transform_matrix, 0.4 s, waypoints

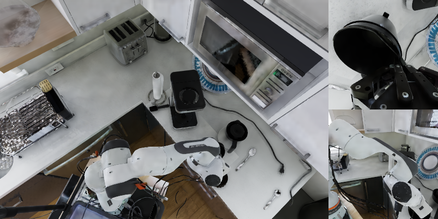R 428 -480 349, 68 -2 -73, 67 40 62, 4. Camera 59 -294 1513, 38 15 -91, 36 -93 0
matrix: -0.279 0.674 0.684 0.428 0.916 0.401 -0.021 -0.480 -0.288 0.621 -0.729 0.349; gripper: 0.004

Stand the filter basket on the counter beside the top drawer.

matrix: -0.470 0.830 0.300 0.437 0.797 0.545 -0.258 -0.426 -0.378 0.118 -0.918 0.336; gripper: 0.000
